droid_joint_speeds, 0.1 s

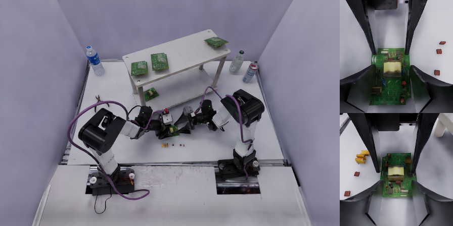R joints 26 113 29 56 -68 -25, 229 -27 35, -10 98 -18, 100 9 -1, 44. L joints -38 100 30 34 44 25, 222 9 33, 7 -90 -43, -100 -8 1, 53. Camera -204 70 941, 50 -7 -86, -10 -99 1

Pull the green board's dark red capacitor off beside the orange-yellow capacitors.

[0.00, 0.00, 0.00, 0.00, 0.00, 0.00, 0.50, -0.01, 0.00, 0.00, 0.00, -0.01, -0.01, 0.39]
